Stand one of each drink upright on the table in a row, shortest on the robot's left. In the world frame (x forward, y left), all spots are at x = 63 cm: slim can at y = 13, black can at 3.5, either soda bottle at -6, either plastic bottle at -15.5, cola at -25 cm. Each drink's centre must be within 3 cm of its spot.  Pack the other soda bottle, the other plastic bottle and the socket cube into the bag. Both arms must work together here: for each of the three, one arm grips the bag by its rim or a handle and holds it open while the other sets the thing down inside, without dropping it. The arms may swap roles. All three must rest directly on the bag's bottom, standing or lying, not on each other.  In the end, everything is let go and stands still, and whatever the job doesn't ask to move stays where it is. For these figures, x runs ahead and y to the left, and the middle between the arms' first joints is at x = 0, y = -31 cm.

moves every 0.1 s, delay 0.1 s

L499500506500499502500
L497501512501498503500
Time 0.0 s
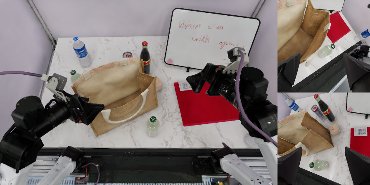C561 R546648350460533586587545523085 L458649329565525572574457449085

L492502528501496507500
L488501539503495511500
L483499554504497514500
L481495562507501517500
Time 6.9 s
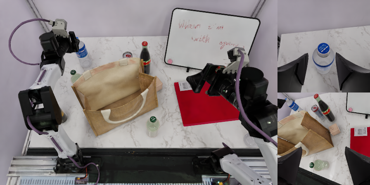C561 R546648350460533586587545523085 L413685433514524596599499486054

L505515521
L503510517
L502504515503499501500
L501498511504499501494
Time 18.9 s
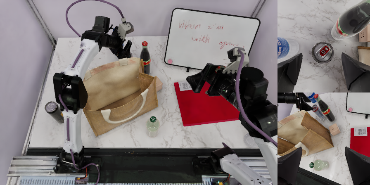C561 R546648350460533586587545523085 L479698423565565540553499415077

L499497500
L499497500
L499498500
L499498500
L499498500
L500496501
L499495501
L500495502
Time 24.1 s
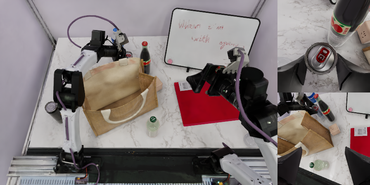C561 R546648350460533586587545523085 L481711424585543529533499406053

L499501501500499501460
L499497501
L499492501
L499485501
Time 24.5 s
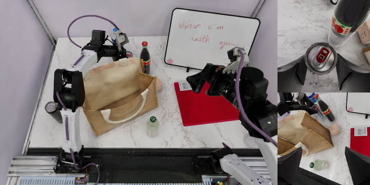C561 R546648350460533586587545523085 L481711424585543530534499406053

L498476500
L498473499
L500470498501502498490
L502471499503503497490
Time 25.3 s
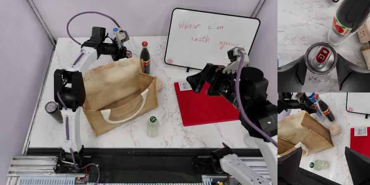C561 R546648350460533586587545523085 L480710424582548530536496407053

L503477501506503496490
L503477501506503496490
L503478500505503496490
L504478500505503496490
L504480500505503496490
L503483500504502497490
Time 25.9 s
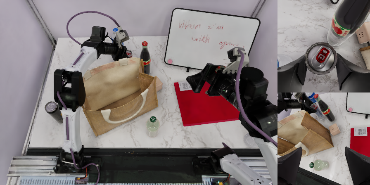C561 R546648350460533586587545523085 L481708424584547529535495406053

L501486500504501498490
L500487501504500499490
L499489501503500500490
L499494501
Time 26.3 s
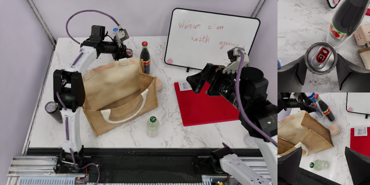C561 R546648350460533586587545523085 L482705424585544529533497406053

hold
L499506500
L499507500
L499507500
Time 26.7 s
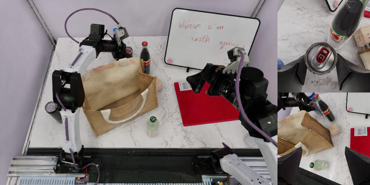C561 R546648350460533586587545523085 L482703424585543529533499406053

L499507500
L499507500
L499506500
L499506500
L499506499
L494504501498498500490
L489503502499497500490
L477499505499493500490
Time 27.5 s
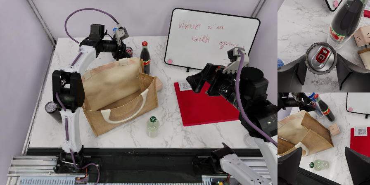C561 R546648350460533586587545523085 L482703424585543529533499406053

L466496508499490500490
L451494511499486500490
L442489512500483500490
L433485516501480500490
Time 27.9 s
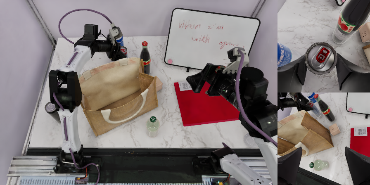C561 R546648350460533586587545523085 L472704427583544535540497408053

L428483520502477501490
L424486524503474501490
L421491526502472501490
L420495528502471500490
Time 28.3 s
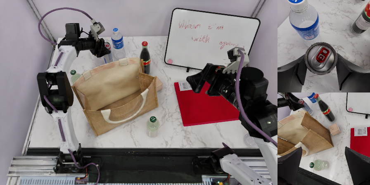C561 R546648350460533586587545523085 L450701433573544551558498419053

L420496529502470500490
L419497530502468500490
L418500532502467501490
L420504532502468500490
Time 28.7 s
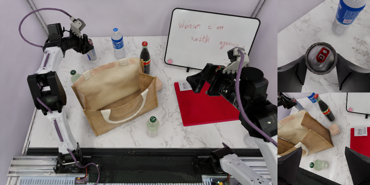C561 R546648350460533586587545523085 L426700440557545569578498437053

L422509532502468500490
L429516529501471500490
L436520525500473500490
L449521522501478500490
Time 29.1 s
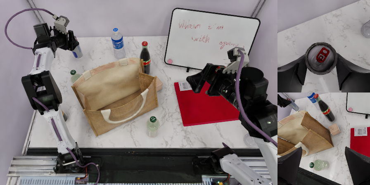C561 R546648350460533586587545523085 L405701446536545582592499460053

L458520520502481500490
L471519516503486500490
L479519514504490501490
L484516512504492501490
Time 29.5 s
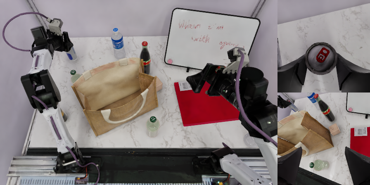C561 R546648350460533586587545523085 L396707449525547585596497473053

L487517510504494501490
L489518508502494501490
L489520506501494500490
L490520505500494500490
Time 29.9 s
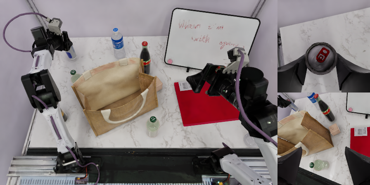C561 R546648350460533586587545523085 L395707450524544586596499474053

L490518504500494500490
L490517504500495500490
L490517504500495500490
L491515504500495500490
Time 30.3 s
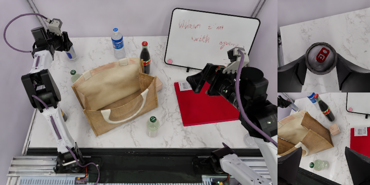C561 R546648350460533586587545523085 L394708451523544587597499475053

L493510503501496500490
L495502502
L498500501
hold
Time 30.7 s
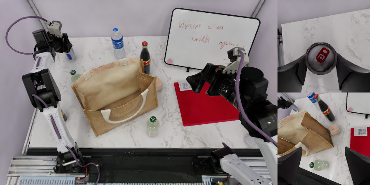C561 R546648350460533586587545523085 L392712452520544588598499479053

hold
hold
hold
L500500499499501500522
L501500499499501500522
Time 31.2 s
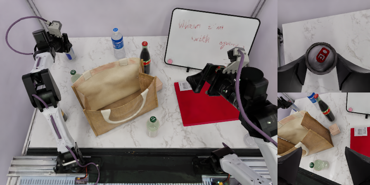C561 R546648350460533586587545523085 L392712452519543588598499479053

L501500499499501500521
L501501499
L501501498
L501501498
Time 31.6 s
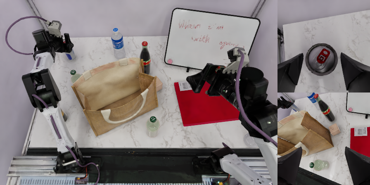C561 R546648350460533586587545523085 L392711452519543588598500479074

L501502498
L501498494
L500495491
L499487485
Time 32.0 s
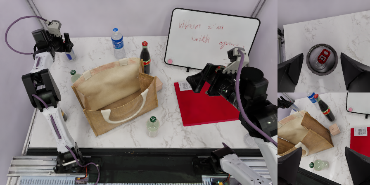C561 R546648350460533586586545523085 L392711452519543588598499479074

L498478480
L500466471
L502457465
L512455454501500501494
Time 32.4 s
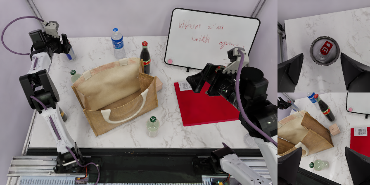C561 R546648350460533586587545523085 L390708447519545587598498480074

L520460447500499501494
L532471435499498501485
L538476431498497501489
L540480428499495501488
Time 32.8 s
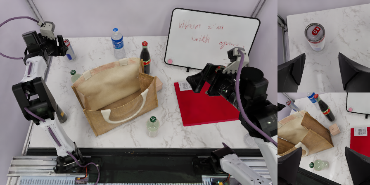C561 R546648350460533586587545523085 L394697431517545587598498481062

L542480431500495501500
L538484436501494500500
L532488442502494500500
L525495451501494500500
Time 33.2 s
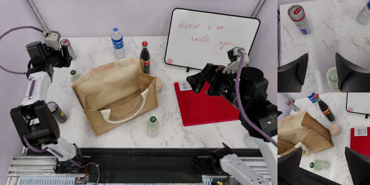C561 R546648350460533586587545523085 L407689409515545588599500483054

L521501459500494499500
L515504470499495499500
L511508477498496499500
L506511485497496499500
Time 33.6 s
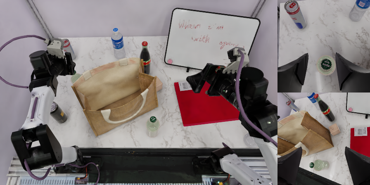C561 R546648350460533586586545523085 L413685398512541590599502486054

L504513490496497498500
L503513493496497498500
L503513493497498498500
L503512494497498499500
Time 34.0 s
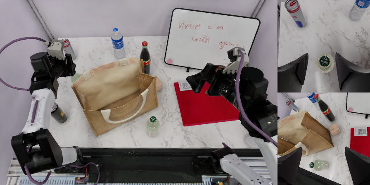C561 R546648350460533586586545523085 L413685396511541590599501487054

L503512494497498499500
L503508495
L502503497
L501500498
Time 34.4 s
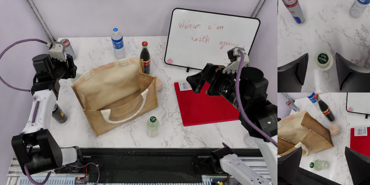C561 R546648350460533586586545523085 L414688395510544589599500488054

hold
hold
hold
hold
